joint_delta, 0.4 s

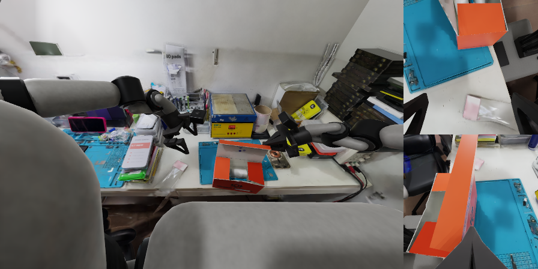R joints -67 80 -91 -107 46 -22 -51, 368 -153 174, 3 85 -52, 100 -4 -1, 0. L joints -69 70 -74 -121 23 13 -61, 384 103 182, -15 -48 -87, -96 28 1, 89. Torso joints 608. Base. Camera 65 62 549, 70 0 -72, 1 -100 0

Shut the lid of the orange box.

R404514417362374728616500 L500500502502500497498501 B500500500
